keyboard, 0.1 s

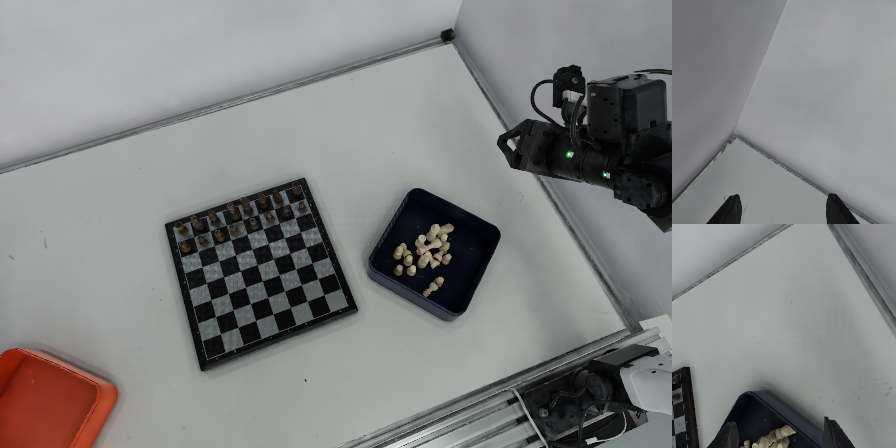R 275 551 360, -28 72 63, 94 35 2, 50. L -504 390 115, -56 18 81, 70 -43 57, 49. Camera 771, 0 92 39, 100 0 0

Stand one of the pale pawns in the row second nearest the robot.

R> a2 f3 s3 k1 q2 l1 x26 L> d6 f7 w5 k2 e3 j1 x26
